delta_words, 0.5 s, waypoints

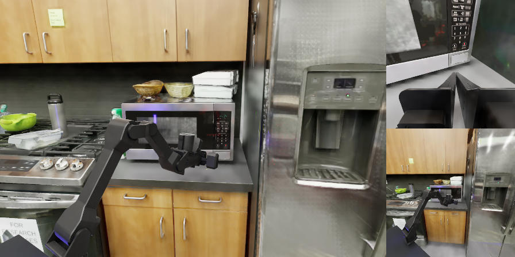R 40 398 951, 46 24 86, 88 0 -47, 0. Camera 501, 0 28 96, 100 1 0

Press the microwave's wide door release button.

R right 55 down 43 away 88 tipaway 7 ccw 2 tipright 4
